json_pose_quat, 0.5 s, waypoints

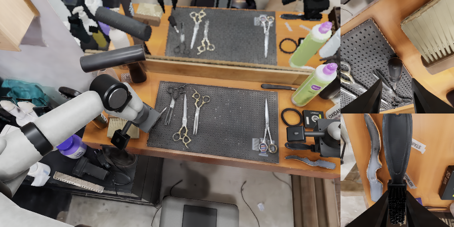R 342 -285 51, -2 -13 -99, 100 -2 -1, 19. L 370 228 66, 18 -9 -98, 49 87 1, 37. Camera 125 80 726, 38 11 -92, 13 -99 -7
{"right": {"position": [0.342, -0.285, 0.051], "rotation": [0.041, 0.712, 0.699, -0.051], "gripper": 0.019}, "left": {"position": [0.370, 0.228, 0.066], "rotation": [0.102, 0.253, 0.962, -0.021], "gripper": 0.037}}

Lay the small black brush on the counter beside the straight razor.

{"right": {"position": [0.343, -0.295, 0.021], "rotation": [0.043, 0.734, 0.676, -0.049], "gripper": 0.000}, "left": {"position": [0.382, 0.219, 0.026], "rotation": [0.096, 0.266, 0.959, -0.023]}}
